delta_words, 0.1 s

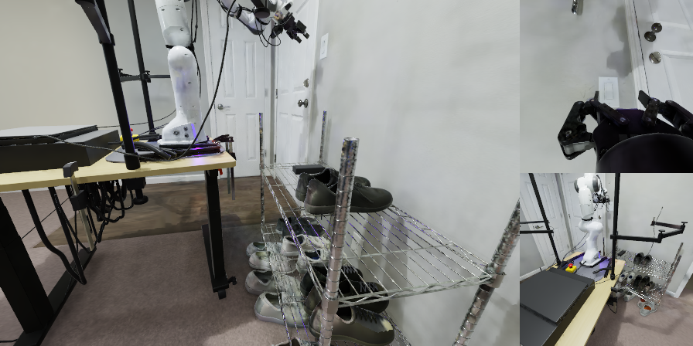R 265 -349 1358, 79 57 23, -28 0 96, 87. Camera 217, 0 33 94, 100 1 0

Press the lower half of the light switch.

done
